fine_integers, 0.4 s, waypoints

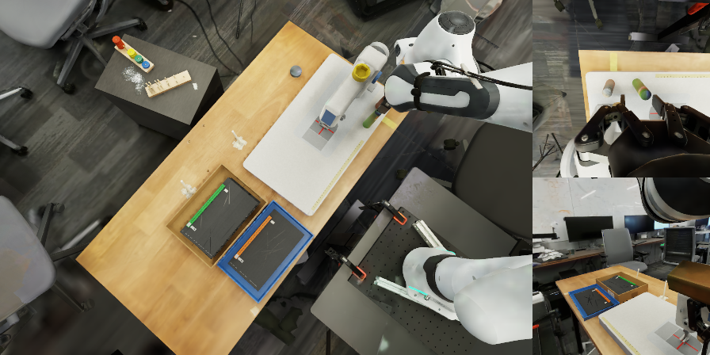R 422 -320 172, -3 2 -100, -5 100 2, 56. Camera 454 226 1007, 12 -14 -98, -76 -65 0
42232,-32020,17237,845,-31132,-328,5561

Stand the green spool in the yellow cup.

42476,-29962,17056,831,-31375,2,5599
